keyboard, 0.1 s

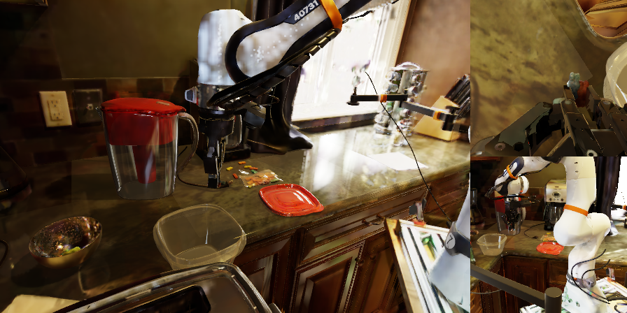R -37 286 549, -2 100 -3, -13 -3 -99, 21. Camera 409, 1 38 92, 100 -4 0

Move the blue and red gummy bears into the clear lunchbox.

> a5 r1 s14 x21
